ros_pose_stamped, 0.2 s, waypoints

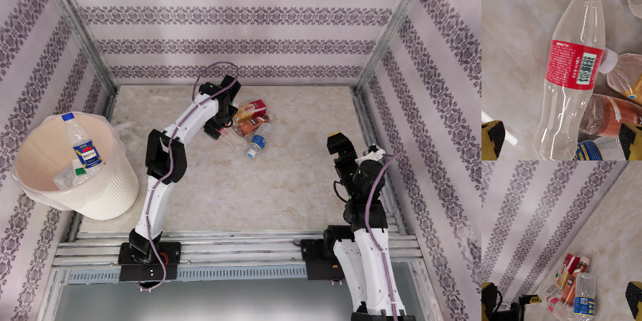R 258 -297 263, 98 6 -18, -12 -50 -85, 93. L 446 66 118, 28 -1 -96, 79 -56 24, 81. Camera -181 25 950, 49 -3 -87, -3 -100 2
right_pose: {position: {x: 0.2578, y: -0.2968, z: 0.2631}, orientation: {x: -0.675, y: 0.365, z: -0.544, w: 0.339}}
right_gripper: {position: 0.0928}
left_pose: {position: {x: 0.4462, y: 0.0659, z: 0.1175}, orientation: {x: 0.875, y: 0.463, z: 0.122, w: 0.071}}
left_gripper: {position: 0.0813}

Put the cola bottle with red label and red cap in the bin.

right_pose: {position: {x: 0.2577, y: -0.2966, z: 0.2631}, orientation: {x: -0.676, y: 0.365, z: -0.543, w: 0.339}}
right_gripper: {position: 0.0929}
left_pose: {position: {x: 0.4483, y: 0.0602, z: 0.1089}, orientation: {x: 0.875, y: 0.462, z: 0.128, w: 0.066}}
left_gripper: {position: 0.0808}
